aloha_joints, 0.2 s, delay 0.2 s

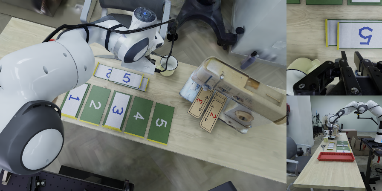R joints 4 55 -26 -75 26 125 -25, 714 -193 140, -1 0 -100, 4 100 0, 22. Camera 302 -248 910, 34 1 -94, 21 -98 6
[0.064, 0.960, -0.460, -1.314, 0.460, 2.175, -0.438, 0.25]

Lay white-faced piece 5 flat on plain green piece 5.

[0.027, 1.047, -0.422, -1.317, 0.487, 2.272, -0.475, 0.25]
